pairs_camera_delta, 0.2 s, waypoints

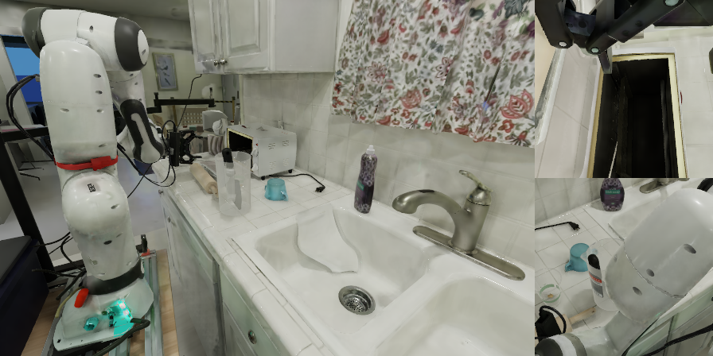R -300 -142 1128, 73 -9 68, 12 -96 -26, 88. Camera 658, 0 -93 -38

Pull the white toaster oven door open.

position x=+2 y=-4 z=-3 rotation rx=+1.5 ry=+0.8 rz=-0.5
